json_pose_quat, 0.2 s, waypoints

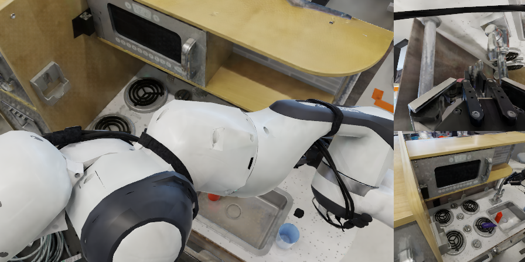R 732 -253 137, 45 65 -61, -82 57 0, 21. Camera 215 -306 897, 44 30 -84, 56 -83 0
{"arm": {"position": [0.732, -0.253, 0.137], "rotation": [0.392, -0.413, 0.795, 0.207], "gripper": 0.021}}

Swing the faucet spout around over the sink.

{"arm": {"position": [0.688, -0.259, 0.136], "rotation": [0.384, -0.377, 0.823, 0.179], "gripper": 0.000}}
